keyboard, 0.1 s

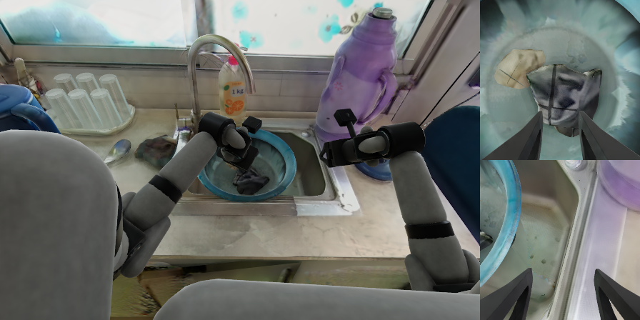R 277 477 487, -18 78 61, 97 3 24, 55. L 29 521 498, 28 85 44, 84 0 -54, 31. Base. Camera 725, 2 72 70, 100 -3 0

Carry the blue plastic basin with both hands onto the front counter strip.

R> a12 f4 w8 k1 q1 x1 L> a20 r1 w6 q2 z9
